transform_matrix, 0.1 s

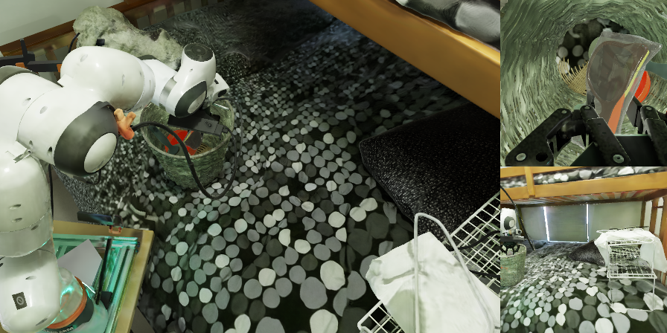R 553 -213 228, 16 15 -98, 5 99 16, 38. Camera -289 -461 1134, 62 6 -78, 9 -100 0
matrix: -0.986 0.049 0.157 0.553 0.073 0.986 0.150 -0.213 -0.148 0.160 -0.976 0.228; gripper: 0.038

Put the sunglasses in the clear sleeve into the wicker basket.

matrix: -0.987 0.050 0.150 0.555 0.069 0.990 0.124 -0.215 -0.142 0.132 -0.981 0.211; gripper: 0.000
